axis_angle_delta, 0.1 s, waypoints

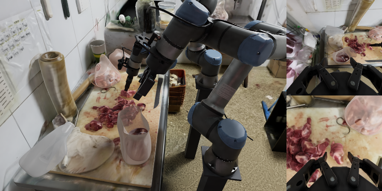R 537 -96 92, 31 0 -95, 2 -100 0, 74. L 375 386 442, 49 0 -87, -2 -100 -2, 88. Camera 275 928 861, 12 -77 -62, -99 -15 0

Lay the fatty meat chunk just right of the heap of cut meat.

right position: 0.0 0.0 1.6; rotation: 0.32 -0.86 -0.41 0.4; gripper: 7.4
